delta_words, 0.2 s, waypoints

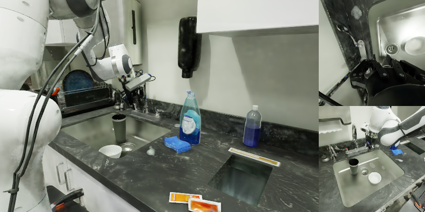R -128 294 1022, 22 94 25, -72 33 -61, 46. Camera 405, 0 28 96, 100 1 0

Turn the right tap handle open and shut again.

R right 75 down 6 away 20 tipnear 2 ccw 15 tipright 7
